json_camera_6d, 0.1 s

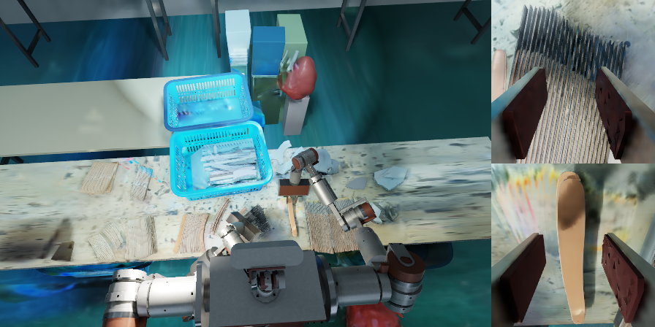R 239 196 1440, 3 67 74, 100 -2 -2, 37. L 33 292 1344, 37 9 93, 74 57 -35, 31. Camera 1402, -2 -51 -86
{"right": {"position": [0.239, 0.196, 1.440], "rotation": [0.000, -0.740, 0.673, 1.000, -0.018, -0.020], "gripper": 0.037}, "left": {"position": [0.033, 0.292, 1.344], "rotation": [0.556, -0.819, -0.142, 0.745, 0.567, -0.352], "gripper": 0.031}}

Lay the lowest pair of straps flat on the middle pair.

{"right": {"position": [0.240, 0.194, 1.434], "rotation": [-0.002, -0.746, 0.666, 1.000, -0.013, -0.012], "gripper": 0.036}, "left": {"position": [0.033, 0.292, 1.344], "rotation": [0.556, -0.819, -0.142, 0.745, 0.567, -0.352], "gripper": 0.030}}
